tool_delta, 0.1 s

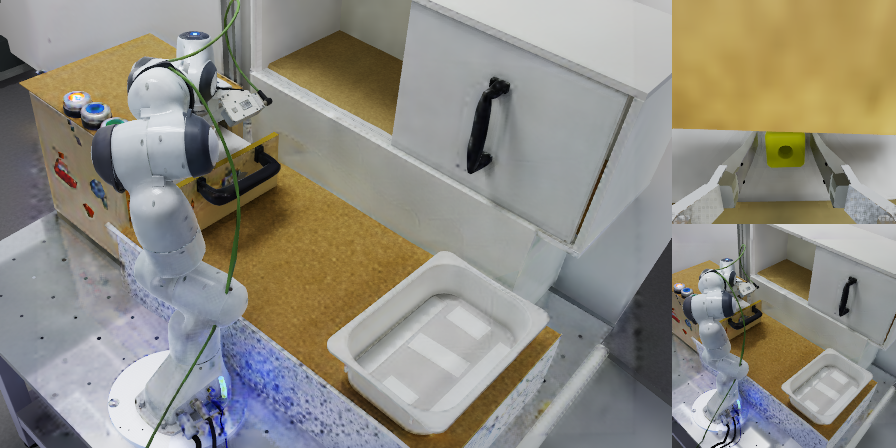R -278 1124 1521, -1 100 0, 66 1 75, 50. Camera 1264, 4 66 75, 100 -6 0

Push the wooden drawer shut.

R498501498499500500499
